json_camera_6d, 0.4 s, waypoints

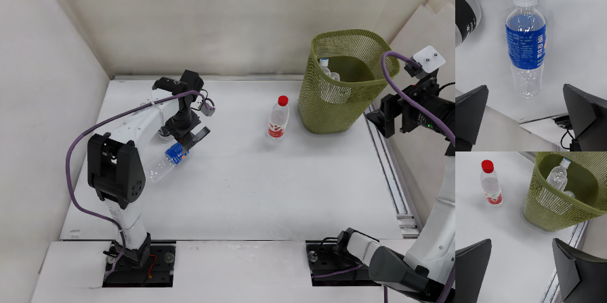R 356 -104 586, -37 -51 78, 84 -55 4, 72. L -169 -37 850, -9 34 93, 72 67 -18, 89. Camera 852, 0 -50 -87
{"right": {"position": [0.356, -0.104, 0.586], "rotation": [-0.407, -0.665, -0.626, 0.836, -0.548, 0.038], "gripper": 0.072}, "left": {"position": [-0.169, -0.037, 0.850], "rotation": [0.683, -0.662, 0.310, 0.725, 0.666, -0.175], "gripper": 0.089}}

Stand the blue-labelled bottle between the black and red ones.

{"right": {"position": [0.355, -0.104, 0.586], "rotation": [-0.407, -0.666, -0.625, 0.836, -0.547, 0.038], "gripper": 0.073}, "left": {"position": [-0.181, -0.026, 0.852], "rotation": [0.687, -0.619, 0.381, 0.712, 0.678, -0.182], "gripper": 0.089}}
